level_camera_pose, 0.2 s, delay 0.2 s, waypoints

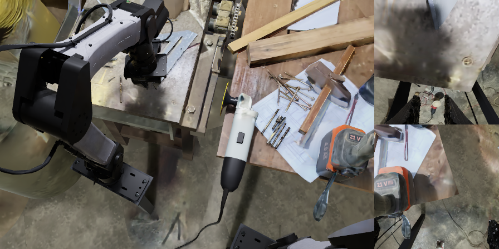R 480 499 139, 19 90 40, 89 2 -46, 94. L -96 718 404, 5 100 -5, 100 -5 0, 24. Camera 801, 0 93 37, 100 0 0
R620625285519590540589502454094 L476679351505600495600495500024

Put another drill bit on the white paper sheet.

L460686357502600499600498502025
